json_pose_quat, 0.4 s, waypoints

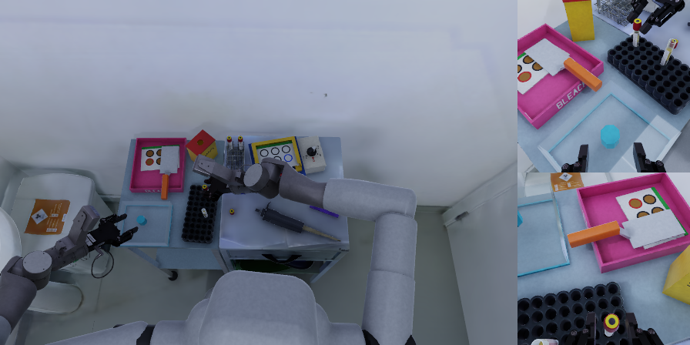R 439 169 83, 18 69 -70, 97 -26 0, 31. L 314 384 101, 58 -57 -57, -70 -71 0, 47. Camera 30 -1 1134, 40 1 -92, 2 -100 0
{"right": {"position": [0.439, 0.169, 0.083], "rotation": [0.233, -0.731, -0.563, -0.305], "gripper": 0.031}, "left": {"position": [0.314, 0.384, 0.101], "rotation": [0.174, 0.820, -0.338, 0.427], "gripper": 0.047}}

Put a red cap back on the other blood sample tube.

{"right": {"position": [0.431, 0.146, 0.110], "rotation": [0.231, -0.743, -0.542, -0.317], "gripper": 0.032}, "left": {"rotation": [0.175, 0.820, -0.338, 0.427], "gripper": 0.048}}
